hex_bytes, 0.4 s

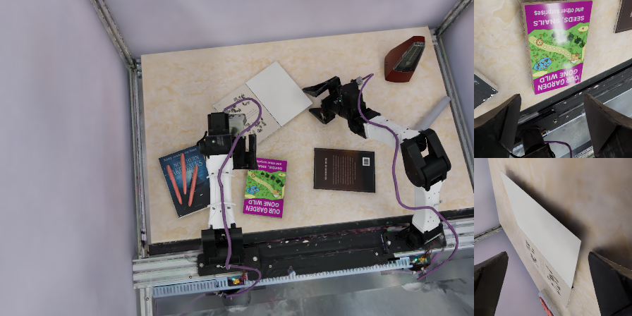R 262 1322 579, -48 59 65, 35 80 -48, 89. L 22 1193 307, 38 90 19, 92 -37 -9, 72. Camera 1370, 0 96 27, 100 0 0

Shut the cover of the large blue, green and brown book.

7E07908A0800800800013804800801800800800313
